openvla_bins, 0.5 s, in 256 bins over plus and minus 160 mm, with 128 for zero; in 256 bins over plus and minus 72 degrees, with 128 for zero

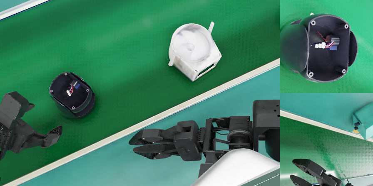R -11 130 855, -90 14 42, -38 -73 -57, 24. L -250 62 960, 37 -25 89, 80 57 -17, 92. Camera 1055, 0 -26 -97

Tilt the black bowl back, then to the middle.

128 128 128 128 128 128 66 128 128 128 128 128 128 255
